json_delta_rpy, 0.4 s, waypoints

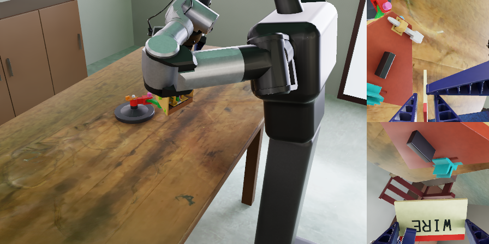R 365 -21 292, -20 71 -68, -68 -59 -42, 66. L 373 2 300, 50 -52 -69, 20 -71 68, 18. Camera -241 1130 788, 40 -76 -51, -88 -47 0

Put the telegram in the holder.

{"right": {"position": {"x": 0.2, "y": 0.0, "z": 0.1}, "grip": 0.60}, "left": {"position": {"x": 0.6, "y": 0.2, "z": -0.5}, "rotation": {"roll": 0.0, "pitch": 0.0, "yaw": 0.1}, "grip": 0.00}}
